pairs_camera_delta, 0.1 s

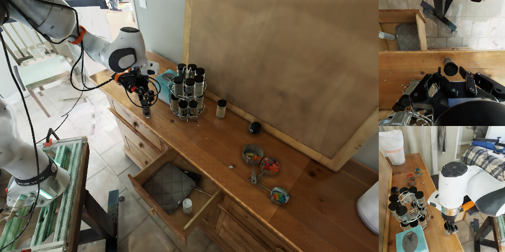R -214 -117 985, 1 67 74, -71 -51 47, 60. Camera 736, 0 -68 -74

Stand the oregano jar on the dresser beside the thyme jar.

position x=-3 y=-38 z=-48 rotation rx=+0.6 ry=+3.4 rz=+2.3 grip=+1
